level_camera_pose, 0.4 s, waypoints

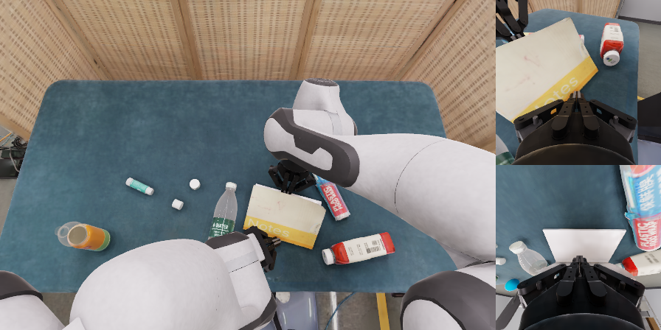R 108 774 209, -14 85 -50, 96 0 -27, 1. L 77 834 82, 64 70 30, 42 0 -91, 1. Camera 857, 0 93 36, 100 0 0
R527693302486585450596500473001 L519708270564570530542500409001

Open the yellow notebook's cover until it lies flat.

R528693302486585449596500473000 L519709270564571530543499410000
